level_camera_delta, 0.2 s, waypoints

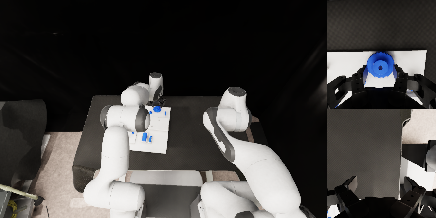R 293 894 474, -1 100 -3, -1 -3 -100, 85. L -48 1149 832, 0 100 0, 100 0 -10, 48. Camera 1202, 0 82 57, 100 0 0

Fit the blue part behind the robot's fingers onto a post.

L500510499500500500500
